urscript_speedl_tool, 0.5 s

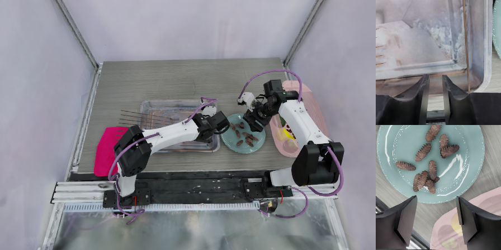R 289 816 439, -31 92 22, 53 -2 85, 59. L 51 855 393, 2 86 51, 99 6 -15, 17. Camera 941, -1 88 47, 100 1 0

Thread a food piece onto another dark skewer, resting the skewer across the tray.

speedl(in_tool([0.010, -0.016, 0.044, 0.08, -0.19, -0.37]), a=5) # right
rq_move(78) # right
speedl(in_tool([0.011, -0.122, 0.015, -0.19, -0.07, 0.41]), a=5) # left
rq_move(201) # left
